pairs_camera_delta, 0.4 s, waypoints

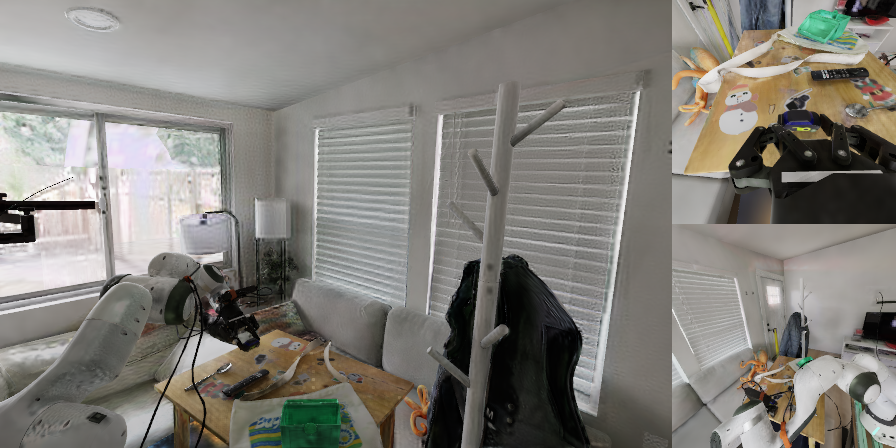R -304 422 1231, 61 67 -42, -64 10 -77, 67. Camera 622, 3 -99 -13

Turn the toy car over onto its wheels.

position x=+4 y=+12 z=+9 rotation rx=-1.1 ry=+1.1 rz=-0.2 grip=-40
